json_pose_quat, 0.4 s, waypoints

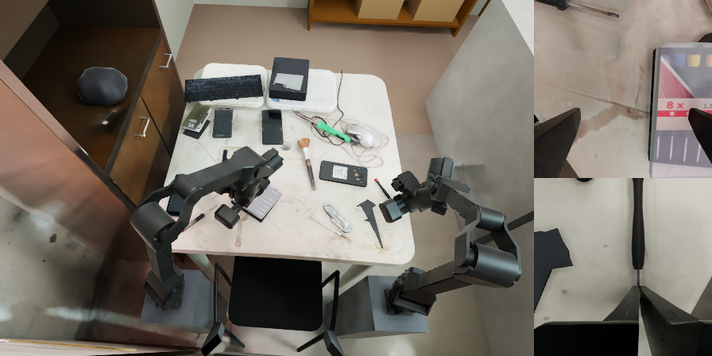R 290 -353 14, 32 18 -93, 47 -88 -1, 0. L 241 132 51, -2 19 -98, 83 -54 -12, 86. Camera -116 45 866, 50 1 -87, 3 -100 0
{"right": {"position": [0.290, -0.353, 0.014], "rotation": [0.050, -0.954, -0.236, -0.181], "gripper": 0.000}, "left": {"position": [0.241, 0.132, 0.051], "rotation": [0.090, -0.877, -0.471, -0.035], "gripper": 0.086}}

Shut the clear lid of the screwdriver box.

{"right": {"position": [0.289, -0.352, 0.012], "rotation": [0.050, -0.954, -0.239, -0.176]}, "left": {"position": [0.239, 0.133, 0.033], "rotation": [0.089, -0.876, -0.472, -0.035]}}
